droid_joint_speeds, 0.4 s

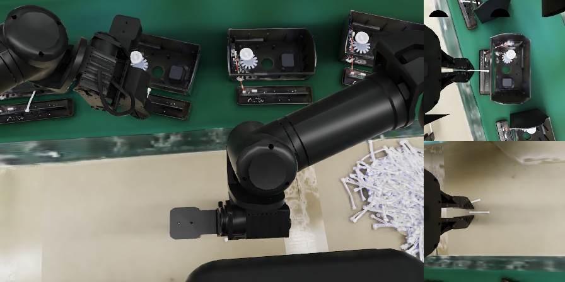R joints -78 -18 105 -121 -130 66 -59, 175 -17 21, 0 0 -100, 100 -3 0, 20. L joints -94 48 -109 -95 149 52 56, 418 179 49, 0 0 -100, -30 -96 0, 4. Camera 149 43 778, 25 -2 -97, -8 -100 0

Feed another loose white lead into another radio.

[0.05, 0.00, 0.01, 0.03, 0.08, 0.01, 0.03, 0.83, 0.04, -0.30, 0.01, 0.49, -0.08, 0.15, -0.20, 1.00]
